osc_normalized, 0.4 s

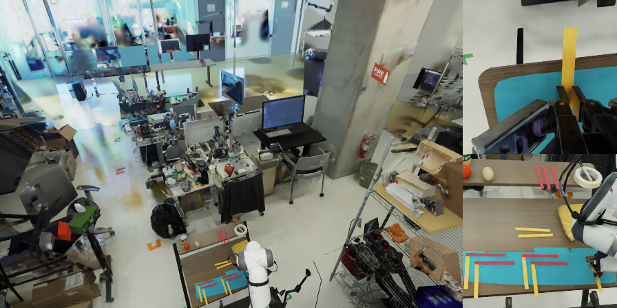R 468 -175 43, -4 1 -100, 5 100 0, 11. Camera -528 370 2040, 77 -27 -57, -33 -95 0

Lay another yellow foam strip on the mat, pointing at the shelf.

[-0.028, -0.021, -0.107, 0.002, 0.004, -0.004, 1.00]
